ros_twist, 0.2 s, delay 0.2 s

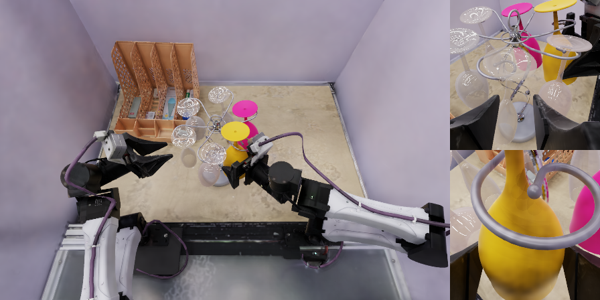R 185 -24 252, 73 65 -21, 64 -76 -13, 79. L 179 173 333, 48 -87 10, -87 -49 0, 35. Camera -112 11 856, 48 -1 -87, -1 -100 0

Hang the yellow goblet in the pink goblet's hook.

right_twist: {linear: {x: -0.026, y: 0.002, z: -0.011}, angular: {x: 0.05, y: 0.00, z: 0.03}}
right_gripper: {position: 0.038}
left_twist: {linear: {x: 0.000, y: 0.000, z: 0.000}, angular: {x: 0.00, y: 0.00, z: 0.00}}
left_gripper: {position: 0.036}
